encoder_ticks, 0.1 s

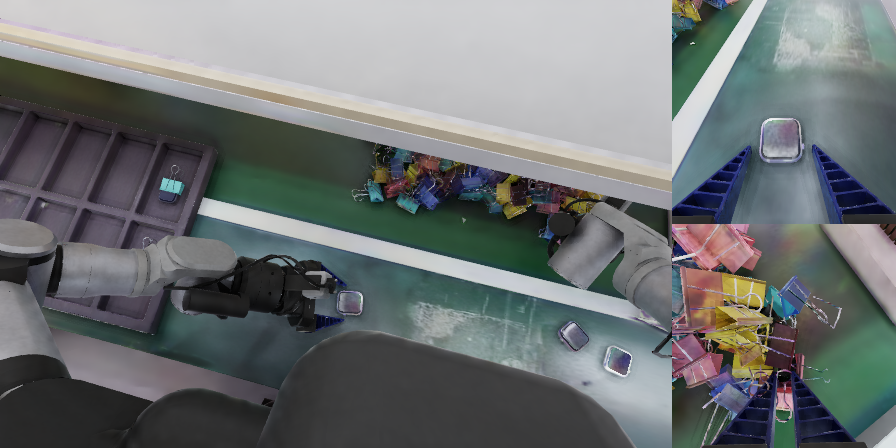R joints -70 -51 98 -64 -46 44 0, 514 -405 15, 47 -38 -80, -46 -88 15, 17. L joints -40 59 -85 -98 -19 -10 33, 257 49 15, 14 -81 -57, -99 -17 0, 67. Camera 130 26 876, 31 8 -95, 25 -97 0
1255,1466,3159,1318,1521,2554,2048,17,1590,2722,1078,927,1835,1938,2428,67

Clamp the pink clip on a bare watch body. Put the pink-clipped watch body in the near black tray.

1255,1466,3159,1317,1521,2553,2048,0,1589,2712,1077,935,1834,1941,2428,67
